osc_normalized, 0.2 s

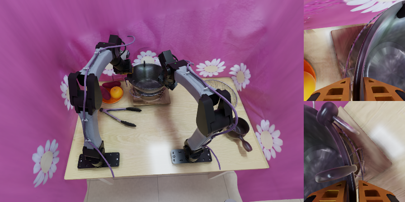R 355 -126 170, 45 2 -89, -61 -73 -32, 8. L 447 78 168, 26 -39 -88, -13 -92 37, 9. Camera -199 -13 848, 54 -4 -84, -5 -100 1

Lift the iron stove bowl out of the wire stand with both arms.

[0.000, 0.001, -0.004, -0.001, -0.002, 0.007, 1.00, 0.004, -0.001, -0.001, 0.000, 0.000, 0.000, 1.00]
